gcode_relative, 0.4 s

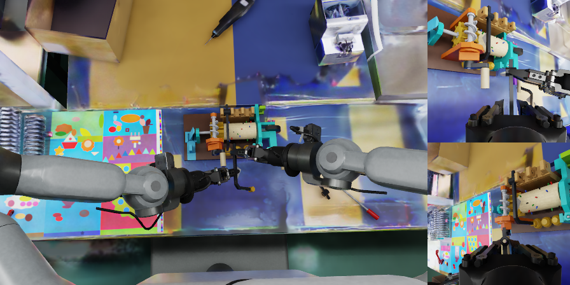R 370 -44 166, 25 68 -69, -1 -71 -71, 16. L 317 -34 166, 26 -69 -68, 0 -70 71, 25. Camera 136 23 1135, 26 -1 -96, -3 -100 0

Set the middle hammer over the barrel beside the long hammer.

T1 G91 G1 X0.0 Y0.0 Z0.0 A0.0 B0.0 C0.0 S0.0
T2 G91 G1 X1.3 Y-4.1 Z-3.2 A0.0 B0.0 C0.0 S0.0
